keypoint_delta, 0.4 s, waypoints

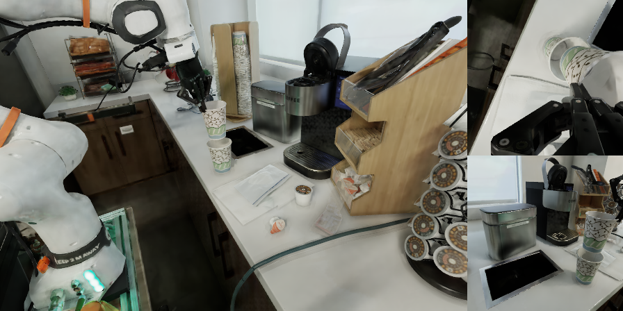R -117 234 720, 13 98 16, 62 -21 76, 2. Camera 487, -5 49 87, 100 9 0

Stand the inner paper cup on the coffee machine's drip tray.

R588528490536488533530484523
